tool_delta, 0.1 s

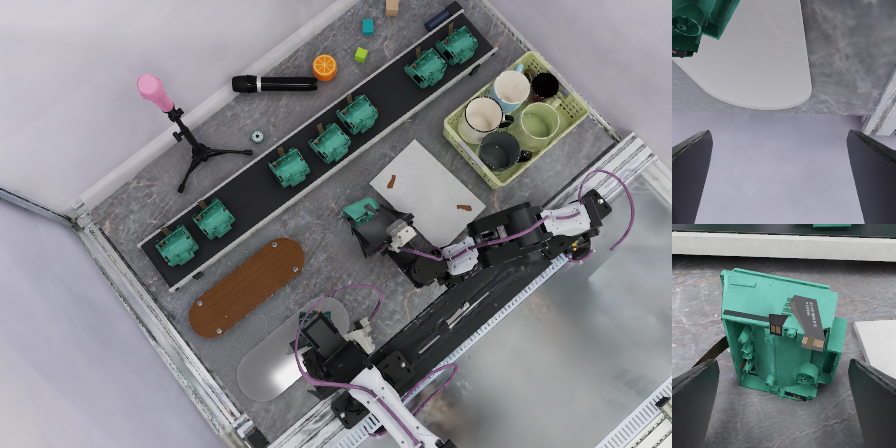R 77 1358 275, -64 0 77, 77 -1 64, 82. L -73 1319 -63, -31 95 -7, 50 10 -86, 82. Camera 1402, 0 98 19, 100 0 0

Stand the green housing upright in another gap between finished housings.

R499501509500500501501 L500500500500500500501
